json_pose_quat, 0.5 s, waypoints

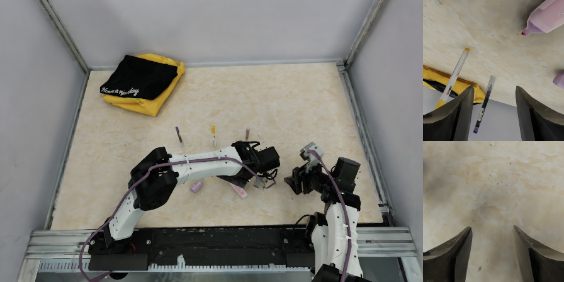R 197 -256 72, 67 55 -49, 58 -81 -12, 46. L 243 -29 76, 44 15 -89, -84 42 -34, 46. Camera -162 -26 962, 49 4 -87, 0 -100 -4
{"right": {"position": [0.197, -0.256, 0.072], "rotation": [0.203, -0.831, -0.234, -0.462], "gripper": 0.046}, "left": {"position": [0.243, -0.029, 0.076], "rotation": [0.232, -0.537, 0.809, -0.059], "gripper": 0.046}}

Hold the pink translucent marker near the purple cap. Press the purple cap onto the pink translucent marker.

{"right": {"position": [0.191, -0.171, 0.072], "rotation": [0.161, -0.839, -0.259, -0.450]}, "left": {"position": [0.208, 0.027, 0.064], "rotation": [0.078, -0.788, 0.598, -0.125], "gripper": 0.047}}
